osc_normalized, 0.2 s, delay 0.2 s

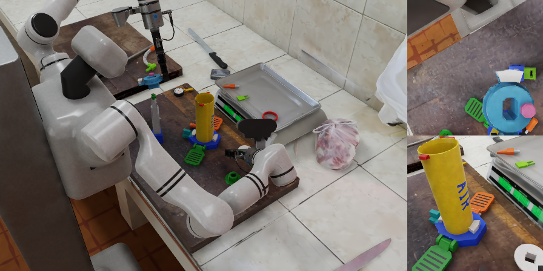R 376 -172 121, 28 73 -62, 90 -42 -10, 61. L 285 82 285, -3 -37 -93, 42 84 -35, 28. Camera -221 -833 1010, 42 60 -68, 82 -58 0

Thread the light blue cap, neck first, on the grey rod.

[0.048, -0.026, -0.059, -0.039, 0.032, -0.103, -1.00, 0.007, 0.035, -0.025, 0.110, -0.004, 0.016, 0.53]
